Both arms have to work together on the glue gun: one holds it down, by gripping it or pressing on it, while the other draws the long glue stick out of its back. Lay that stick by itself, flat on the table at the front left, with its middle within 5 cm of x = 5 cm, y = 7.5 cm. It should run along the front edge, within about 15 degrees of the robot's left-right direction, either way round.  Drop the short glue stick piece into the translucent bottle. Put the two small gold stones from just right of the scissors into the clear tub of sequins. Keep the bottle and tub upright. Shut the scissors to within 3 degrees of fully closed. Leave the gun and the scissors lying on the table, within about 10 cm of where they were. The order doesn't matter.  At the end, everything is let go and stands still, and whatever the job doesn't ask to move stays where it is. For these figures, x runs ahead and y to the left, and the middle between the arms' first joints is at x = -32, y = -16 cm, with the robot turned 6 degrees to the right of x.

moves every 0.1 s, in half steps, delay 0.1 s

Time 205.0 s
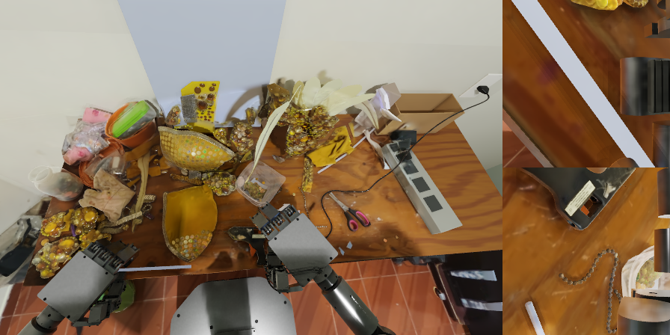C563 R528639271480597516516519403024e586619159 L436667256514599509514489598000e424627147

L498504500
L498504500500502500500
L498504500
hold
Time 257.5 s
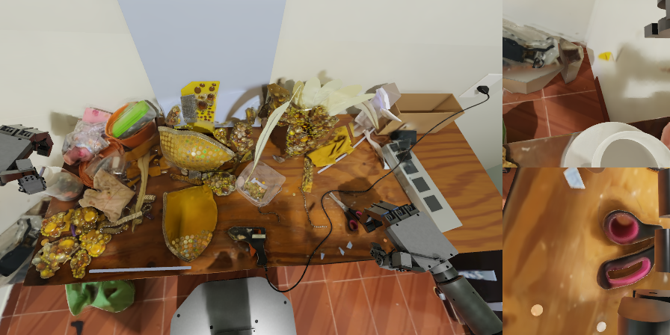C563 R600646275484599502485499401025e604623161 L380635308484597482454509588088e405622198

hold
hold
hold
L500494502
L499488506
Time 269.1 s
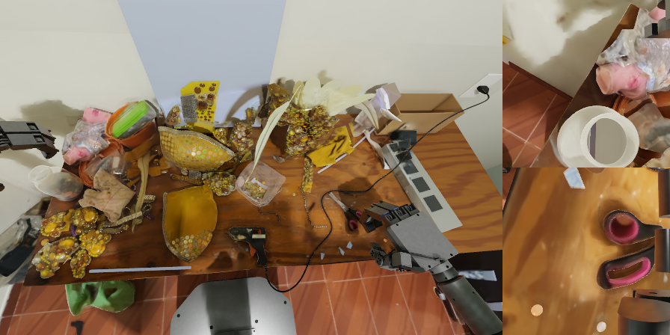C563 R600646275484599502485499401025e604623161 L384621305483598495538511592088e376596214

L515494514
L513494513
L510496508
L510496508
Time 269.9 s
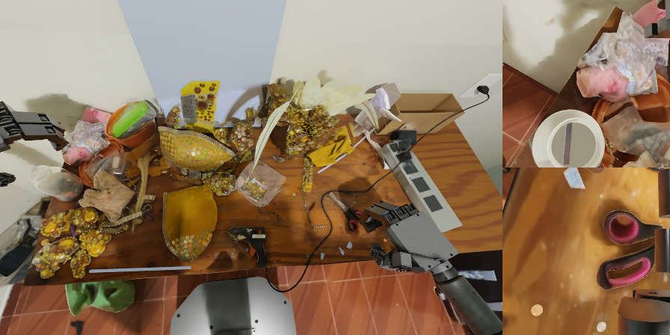C563 R600646275484599502485499401025e604623161 L389619309482598495538511592088e379595217

L507498506
L507498506
L507496506
L505498505
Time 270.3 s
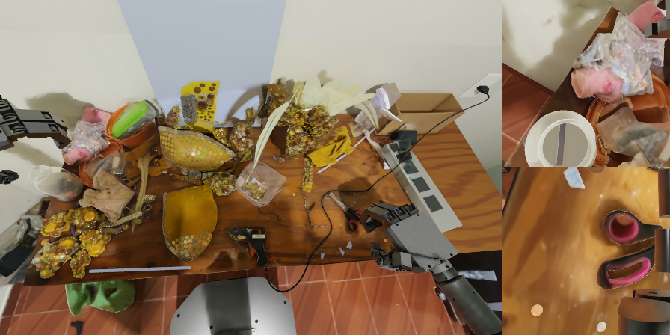C563 R600646275484599502485499401025e604623161 L390618310482598495538511592088e380595218

L505498503
L505498503
L503500503
L503500503
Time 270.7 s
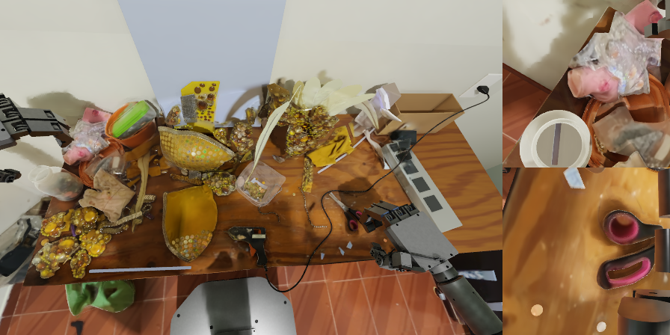C563 R600646275484599502485499401025e604623161 L391618311483598495538511592088e380594219

L503498503
L503498505
L503498505
L503498503
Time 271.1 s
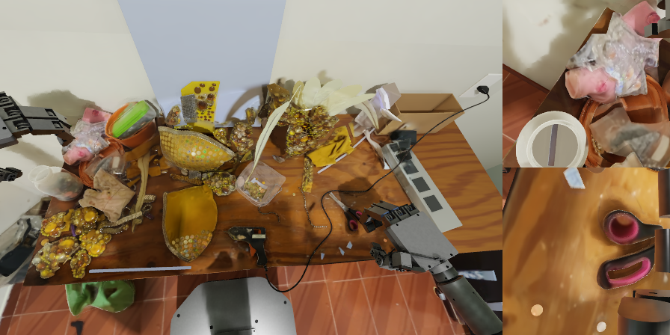C563 R600646275484599502485499401025e604623161 L392618311483598495538511592088e381594219

L503498503
L503500503
L503500503
L503498503
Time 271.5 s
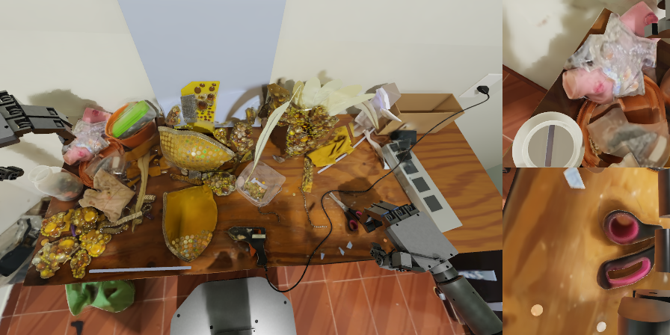C563 R600646275484599502485499401025e604623161 L392618312482598495538511592088e381594219

hold
hold
hold
hold
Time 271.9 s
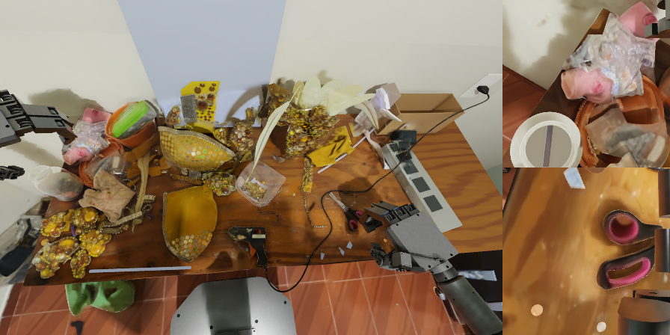C563 R600646275484599502485499401025e604623161 L392617312482598495538511592088e381594220

hold
hold
hold
hold
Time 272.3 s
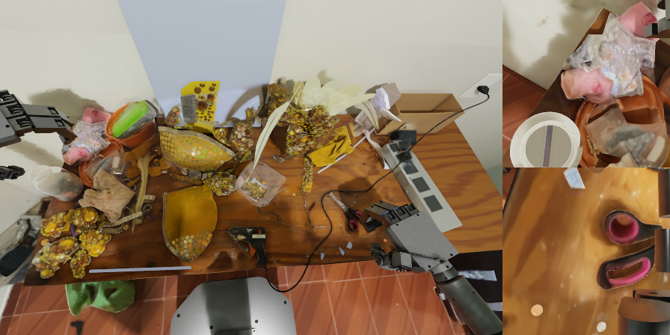C563 R600646275484599502485499401025e604623161 L392618312482598495538511592089e381594220

hold
hold
hold
hold
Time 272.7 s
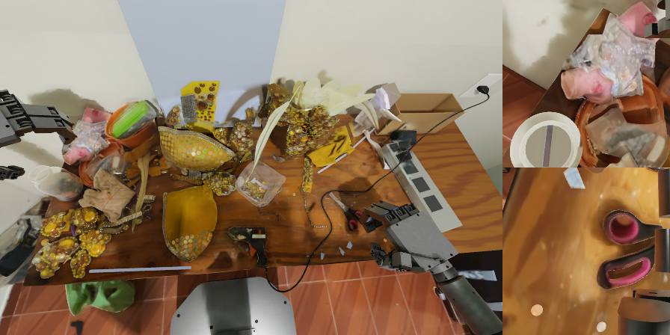C563 R600646275484599502485499401025e604623161 L392617312482598495538511592089e381594220

hold
hold
hold
hold
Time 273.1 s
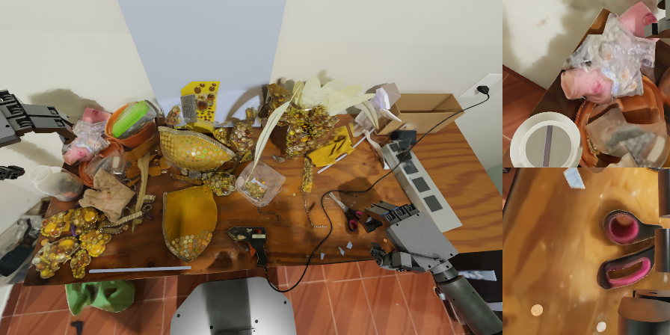C563 R600646275484599502485499401025e604623161 L392618312482598495538511592089e381594220

done
